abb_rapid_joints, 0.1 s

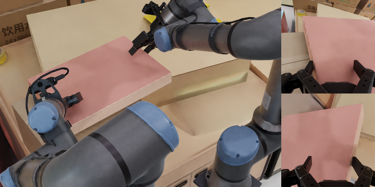R joints -98 -91 -120 -40 126 -3, 505 -323 321, 34 54 -77, 11 -84 -54, 88. L joints -89 -88 -138 -2 60 6, 493 17 309, 59 -50 -64, -40 -86 30, 88. Camera -373 455 1311, 52 -47 -71, -67 -74 0
T_ROB_R: MoveAbsJ [-98.0,-91.3,-119.8,-40.3,126.0,-3.3], vmax, fine, tool0;
T_ROB_R: g_MoveTo 87.6;
T_ROB_L: MoveAbsJ [-88.8,-88.2,-137.5,-2.2,59.5,5.5], vmax, fine, tool0;
T_ROB_L: g_MoveTo 87.6;

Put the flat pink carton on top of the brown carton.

T_ROB_R: MoveAbsJ [-95.7,-91.4,-120.0,-38.4,125.6,-0.7], vmax, fine, tool0;
T_ROB_R: g_MoveTo 87.1;
T_ROB_L: MoveAbsJ [-86.5,-87.5,-137.8,-3.5,57.6,7.3], vmax, fine, tool0;
